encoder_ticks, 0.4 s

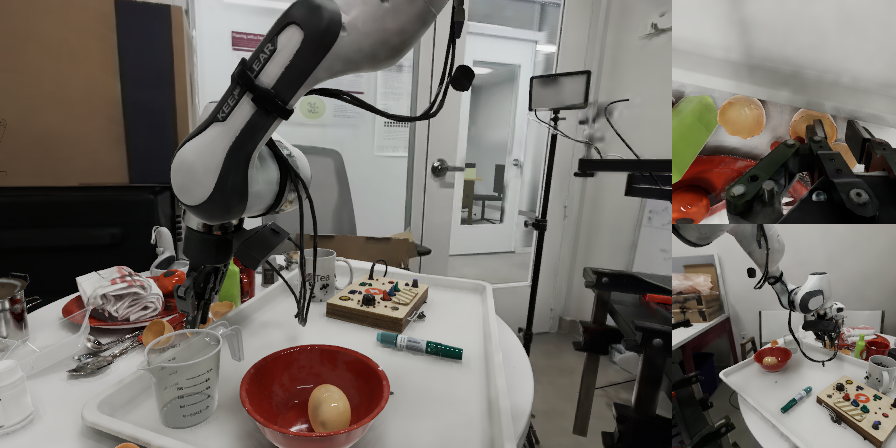R joints 16 70 -15 -74 24 155 -23, 773 58 42, 25 1 -97, -24 97 -6, 23. Camera 344 485 306, 39 -90 -18, -92 -40 2
2230,2839,1882,1208,2319,3813,1789,23

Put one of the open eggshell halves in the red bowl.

2221,2864,1888,1243,2322,3806,1792,23
